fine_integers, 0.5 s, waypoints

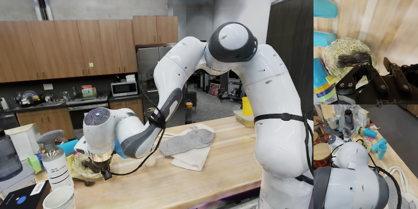R 551 -325 45, 12 -43 -90, -24 86 -45, 39. Camera 444 220 470, -26 -93 -27, -95 29 -8
55074,-32526,4470,-4139,29679,-6967,3859

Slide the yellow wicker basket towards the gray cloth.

55265,-32613,4415,-4090,29687,-6892,3782
